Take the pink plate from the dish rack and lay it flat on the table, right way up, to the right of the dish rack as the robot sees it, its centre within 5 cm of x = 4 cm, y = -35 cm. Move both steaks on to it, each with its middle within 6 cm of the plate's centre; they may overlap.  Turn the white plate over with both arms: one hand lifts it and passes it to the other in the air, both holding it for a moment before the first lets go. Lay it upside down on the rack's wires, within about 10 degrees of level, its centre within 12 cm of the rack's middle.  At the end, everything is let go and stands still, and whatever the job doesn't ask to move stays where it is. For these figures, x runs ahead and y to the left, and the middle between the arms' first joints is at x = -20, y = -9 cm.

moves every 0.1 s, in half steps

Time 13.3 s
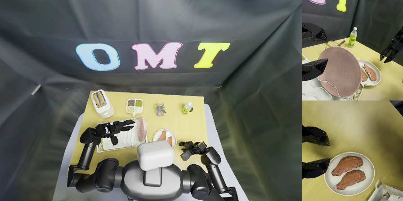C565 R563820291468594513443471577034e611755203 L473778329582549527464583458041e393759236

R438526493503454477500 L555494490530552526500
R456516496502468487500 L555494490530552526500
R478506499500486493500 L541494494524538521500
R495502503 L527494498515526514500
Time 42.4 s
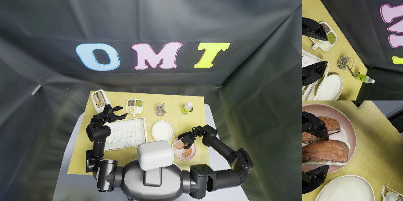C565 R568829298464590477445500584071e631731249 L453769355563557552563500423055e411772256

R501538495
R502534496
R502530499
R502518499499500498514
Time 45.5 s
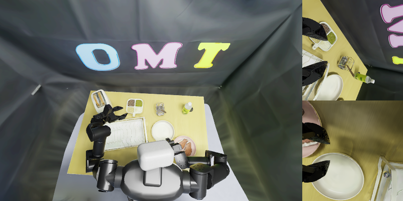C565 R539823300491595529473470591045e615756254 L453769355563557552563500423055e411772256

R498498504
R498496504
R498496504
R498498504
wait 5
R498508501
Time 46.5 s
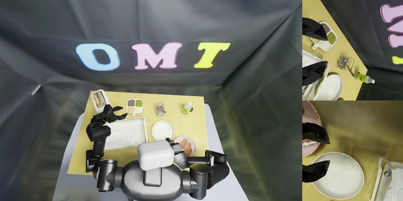C565 R538823301491595530473469591045e614757254 L453769355563557552563500423055e411772256

R496516505
R497530507
R496540509
R498538508499500498493
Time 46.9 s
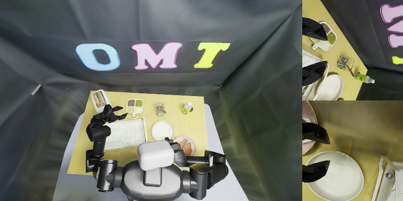C565 R537828303491595530473469591045e613758254 L453769355563557552563500423055e411772256

R500534507499500498493e491514485
R500530507500502500490e492514484
R502528503498502501493
R500516500497500499462
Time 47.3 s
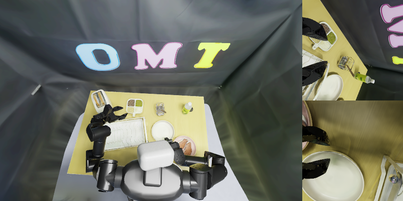C565 R537834304491595530473469591030e612760252 L453769355563557552563500423055e411772256

R503506498499500498465
R502502499500500500475
R502502499500500500494
hold
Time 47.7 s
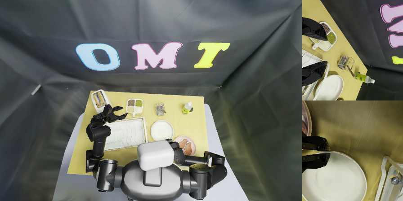C565 R537835304491595529473469591004e612760252 L453769355563557552563500423055e411772256

hold
hold
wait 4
R502488499 L504500500499498498500
R500476500 L508500498500494496500
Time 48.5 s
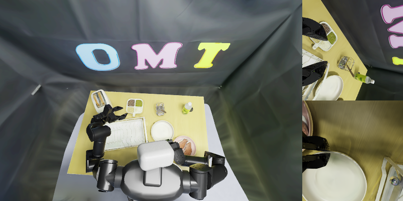C565 R537834304491595529473470591004e613759252 L453769355563557553564500424055e412773256

R500448504504500502497 L515498498500490488500
R501426506508500505497 L520500495500486484500
R505404513520496509497 L520500495500484481500
R508394516528492516497 L522498494500484481500
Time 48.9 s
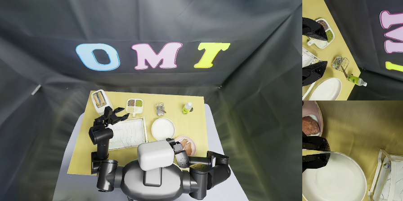C565 R538818306486591538473460587004e617755251 L457769354563550559571492430055e420777253

R495408531535490519497e549456450 L519500496500484481500
R483424545537492520497e535466453 L520498495500484481500
R466452560536492521497 L519500493498484480500
R454470572536490521497 L519498493499484482500
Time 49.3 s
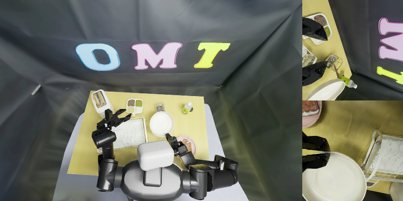C565 R532804316470575559475434571004e624748244 L461769353562543566577482439055e432781249

R451478581537492520497 L519498496500484481500
R451480585539492519497 L520498495500484481500
R443480588536492518497 L520500495500484481500
R443480595532494518497 L519500493499484479500
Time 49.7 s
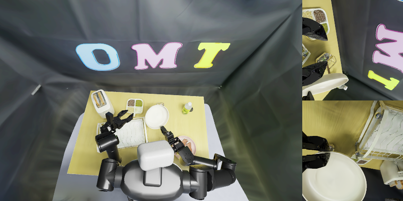C565 R521800333456552574482415549003e620752246 L465769352560534573580472447055e444783243

R438476602528494516497e454550528 L516500492498482480500
R440474606526496512497e444550536 L505502492498480485500
R440474606521498511497 L508502493500482484500
R437476605517496509497 L506506494499480482500
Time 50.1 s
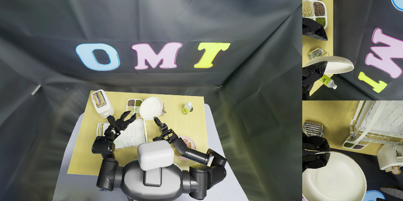C565 R508796353449536579488407534003e610761253 L469767352554526580582462457055e443783234

R452476583515498505497 L500512496497486488500
R469482558509500504497 L501512495498492492500
R483490526505500504497 L503504498498496497500
R494492510e492506498 L503506498
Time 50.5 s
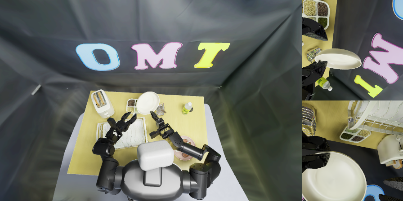C565 R502794363448530580490405529004e604764260 L469769351551525582582457462055e443782227

R499496503
hold
R499498503
R497496502
R497496502
